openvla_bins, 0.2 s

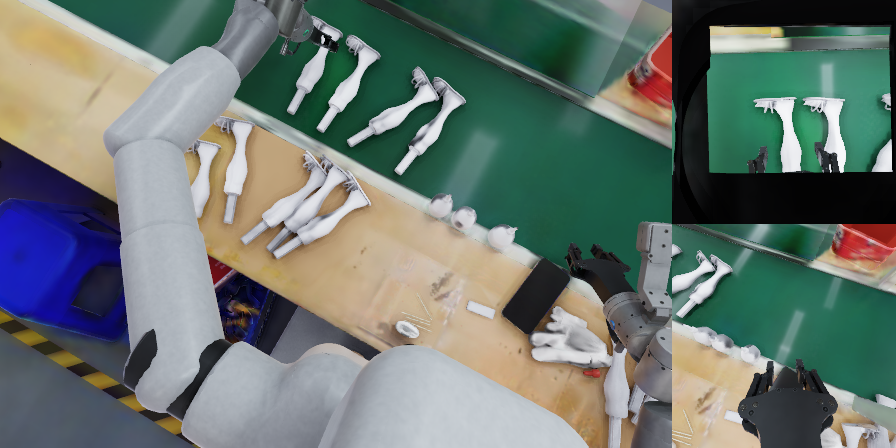R 438 46 792, 5 -53 85, 100 6 -2, 33. L -43 -395 967, 18 -20 96, 90 42 -8, 72. Camera 962, 0 -20 -98

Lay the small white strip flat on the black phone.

121 135 134 116 124 111 113 129 126 120 128 128 128 255
